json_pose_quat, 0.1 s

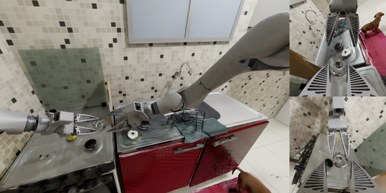R 494 203 207, 10 90 -43, 82 17 55, 77. L 501 284 182, 57 -60 -56, -80 -24 -55, 53. Base. Camera 48 25 616, 87 1 -50, 1 -100 0
{"right": {"position": [0.494, 0.203, 0.207], "rotation": [0.212, -0.414, -0.736, -0.492], "gripper": 0.077}, "left": {"position": [0.501, 0.284, 0.182], "rotation": [0.020, 0.633, -0.617, 0.467], "gripper": 0.053}, "base": [0.000, 0.000, 0.000]}

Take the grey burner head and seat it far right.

{"right": {"position": [0.494, 0.204, 0.207], "gripper": 0.078}, "left": {"position": [0.553, 0.325, 0.189], "rotation": [0.003, 0.688, -0.522, 0.505], "gripper": 0.041}}
